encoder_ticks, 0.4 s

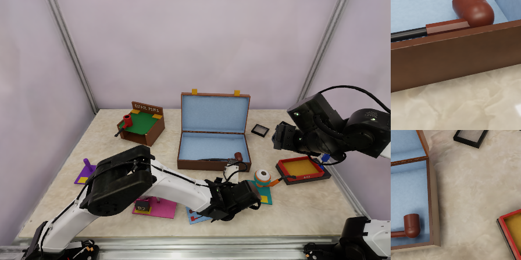R joints 46 62 60 -50 32 45, 253 -259 235, 73 1 -68, -12 -98 -13, 70. L joints -78 137 92 -6 -49 -44, 237 -107 35, 82 -25 -51, -29 -96 0, 44. Camera -172 28 638, 76 -1 -65, -1 -100 1
2569,2757,2728,1473,2414,2561,70,1163,3611,3091,1975,1495,1550,44

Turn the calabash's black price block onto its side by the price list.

2634,2788,2726,1385,2578,2682,77,1163,3616,3093,1966,1482,1541,0
